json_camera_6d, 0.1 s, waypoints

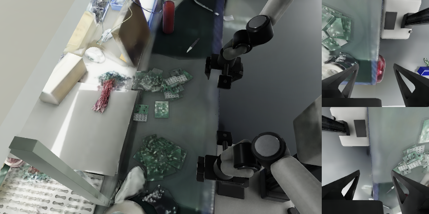R 225 -109 855, 2 50 86, -98 -15 11, 83. L 168 209 668, 2 53 85, 99 10 -9, 89. Camera 821, 0 -51 -86
{"right": {"position": [0.225, -0.109, 0.855], "rotation": [-0.187, 0.851, -0.491, -0.982, -0.152, 0.111], "gripper": 0.083}, "left": {"position": [0.168, 0.209, 0.668], "rotation": [0.138, -0.844, 0.518, 0.990, 0.105, -0.094], "gripper": 0.089}}

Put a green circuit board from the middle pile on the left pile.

{"right": {"position": [0.164, -0.086, 0.867], "rotation": [-0.190, 0.851, -0.490, -0.982, -0.159, 0.104], "gripper": 0.075}, "left": {"position": [0.166, 0.208, 0.668], "rotation": [0.138, -0.844, 0.518, 0.990, 0.105, -0.094], "gripper": 0.089}}
